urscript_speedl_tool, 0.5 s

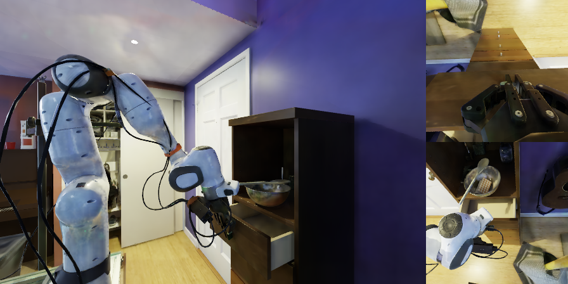R 57 347 640, 28 94 17, -47 -2 88, 12. Camera 493, 0 0 100, 100 0 0

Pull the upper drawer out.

speedl(in_tool([0.154, -0.004, -0.049, -0.26, 0.09, 0.05]), a=5)
rq_move(254)
